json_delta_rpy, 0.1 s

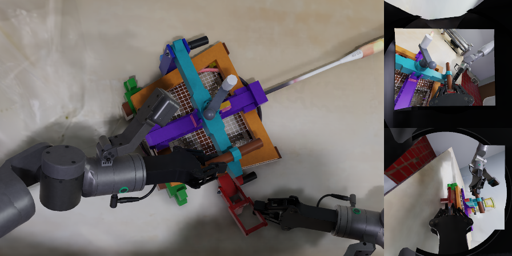R 231 -76 44, 17 95 -27, 40 18 90, 11. L 298 23 131, 17 -95 -28, -65 -32 69, 17. Camera 178 198 848, 24 -18 -96, 1 -98 18

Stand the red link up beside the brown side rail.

{"right": {"position": {"x": 2.0, "y": 0.9, "z": 2.8}, "rotation": {"roll": -2.1, "pitch": 2.6, "yaw": -0.5}, "grip": 0.00}, "left": {"grip": 0.03}}
